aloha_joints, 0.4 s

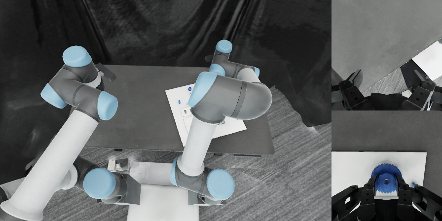R joints -198 -63 100 -127 -90 -34, 618 -310 62, 0 0 -100, 28 -96 0, 31. L joints -204 -117 115 -89 -89 17, 332 252 310, 1 1 -100, -65 -76 -1, 85. Camera -92 -42 1046, 46 2 -89, 1 -100 -2
[-3.558, -2.040, 2.006, -1.546, -1.560, 0.290, 1.00, -3.453, -1.103, 1.741, -2.208, -1.576, -0.592, 0.36]

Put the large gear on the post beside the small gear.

[-3.558, -2.040, 2.006, -1.546, -1.560, 0.290, 1.00, -3.353, -1.163, 1.829, -2.237, -1.576, -0.492, 0.00]
